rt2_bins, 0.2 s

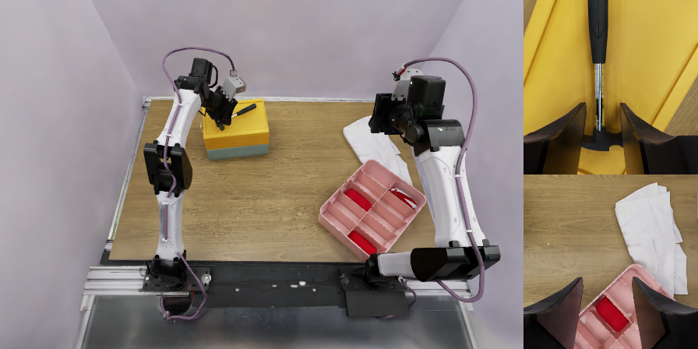R 367 -289 340, 81 3 -58, 4 -100 0, 50. L 524 165 166, 35 -53 -77, -84 -55 0, 32. Camera -156 50 961, 49 -1 -87, 0 -100 1

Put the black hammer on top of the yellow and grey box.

0 128 128 128 128 128 128 107 128 128 144 128 127 128 160
